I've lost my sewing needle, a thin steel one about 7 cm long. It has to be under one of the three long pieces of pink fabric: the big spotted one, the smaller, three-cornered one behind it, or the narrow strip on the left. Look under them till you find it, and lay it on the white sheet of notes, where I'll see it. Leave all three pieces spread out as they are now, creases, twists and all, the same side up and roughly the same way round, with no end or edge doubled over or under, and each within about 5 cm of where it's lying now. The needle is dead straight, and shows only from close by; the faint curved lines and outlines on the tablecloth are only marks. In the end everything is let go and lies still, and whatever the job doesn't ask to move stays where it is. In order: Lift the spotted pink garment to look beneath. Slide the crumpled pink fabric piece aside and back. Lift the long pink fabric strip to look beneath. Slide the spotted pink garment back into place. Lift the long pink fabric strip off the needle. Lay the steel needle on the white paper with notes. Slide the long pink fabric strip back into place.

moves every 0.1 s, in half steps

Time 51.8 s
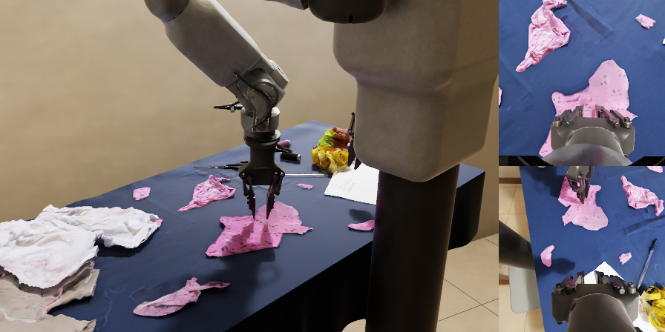C523 R560634567467592481450500587023e663517596 L508651536499600509600501508027e456516492

L499508499
L497510500
L499510499
L500500500
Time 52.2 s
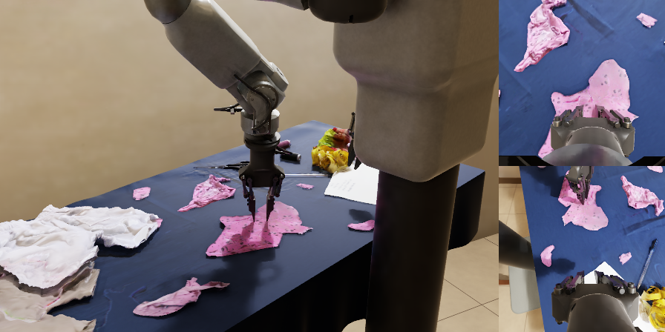C523 R560634567467592481450500587023e663517596 L508652536498600509600501508027e456517492

L500500500
L500498500
L499496499
L499496499
L499496499
hold
L499498513
L500498525
L499500535
L497502534
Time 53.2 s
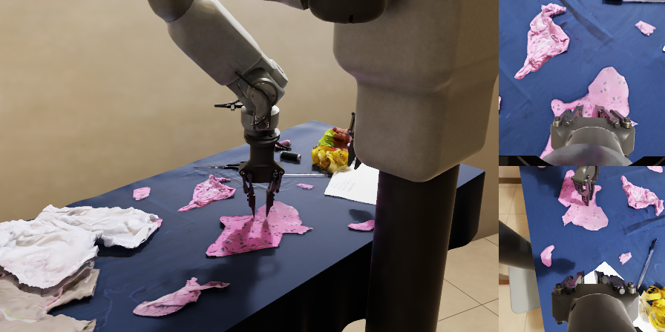C523 R560634567467592481450500587023e663517596 L508652541498600509600501507027e457516495

L497502534
L499500535
L499500535
L497502534
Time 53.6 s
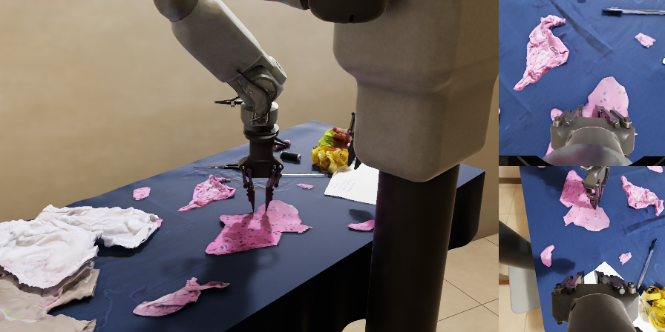C523 R560634567467592481450500587023e663517596 L508652548498600509600501507027e459517498

L497502520
L497502517
L501502518
L500502523
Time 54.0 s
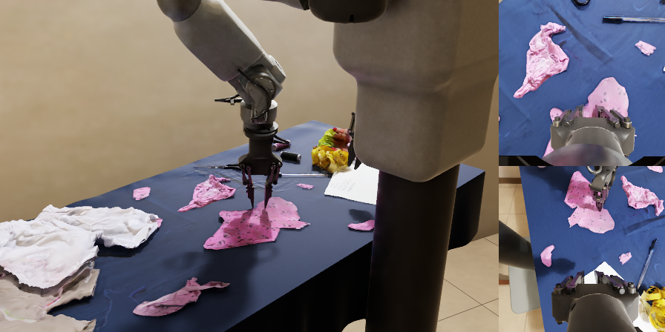C523 R560634567467592481450500587023e663517596 L508652552498600509600501507027e461518500

L500502511e500510500
L499502510e499510499
L499502510
L499500513
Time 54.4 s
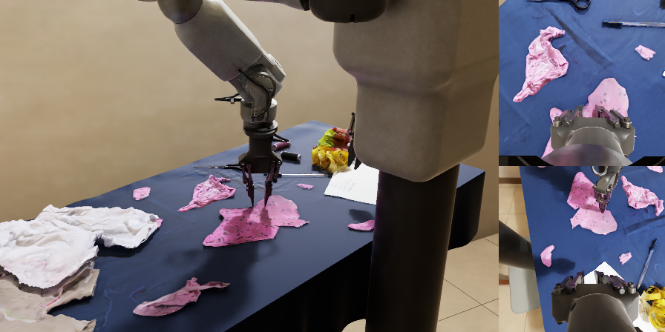C523 R560634567467592481450500587023e663517596 L507652554498600509600501507027e461519501

L499500510
L499500510
L499502510
L500502506
